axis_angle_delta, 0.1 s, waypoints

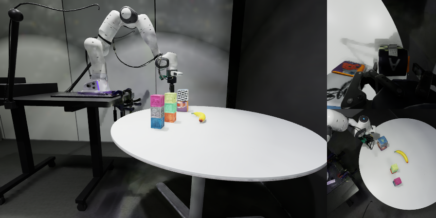R 574 38 88, 0 2 -100, -8 100 2, 84. Camera 582 -1221 245, -6 98 -20, 100 6 0

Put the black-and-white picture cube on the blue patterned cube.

position: 0.2 -0.5 -0.1; rotation: -0.87 -0.10 0.47 1.2
